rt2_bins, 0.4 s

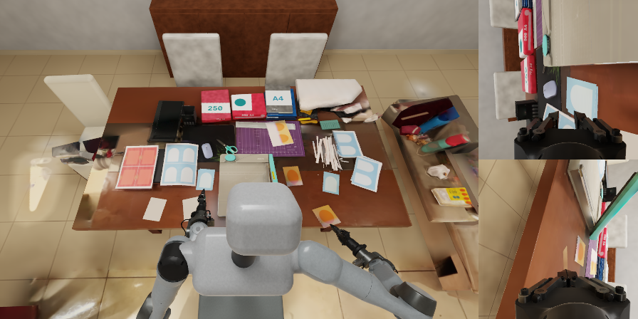R 226 -483 76, 79 47 -40, 34 21 92, 2. L 408 209 101, 91 0 -42, -42 2 -91, 26. Camera -114 13 1398, 49 0 -87, 0 -100 0

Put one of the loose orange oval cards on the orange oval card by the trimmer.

0 147 128 143 128 128 128 255 128 128 128 128 128 128 180
